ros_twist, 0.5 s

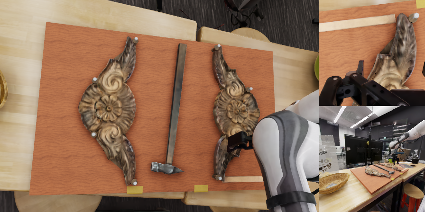R 390 -206 104, -31 6 -95, 21 98 -1, 89. Camera 449 193 732, 12 -24 -96, -5 -97 24

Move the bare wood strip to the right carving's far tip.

twist: {linear: {x: -0.045, y: -0.041, z: 0.002}, angular: {x: -0.03, y: 0.05, z: 0.71}}
gripper: {position: 0.089}
